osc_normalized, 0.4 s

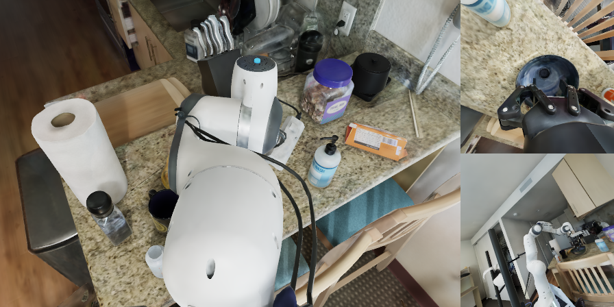R 596 -53 93, -1 0 -100, -89 45 1, 62. Camera 127 -25 788, 61 2 -79, 3 -100 0

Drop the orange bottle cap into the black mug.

[0.001, -0.001, -0.003, 0.000, 0.000, 0.000, -0.39]
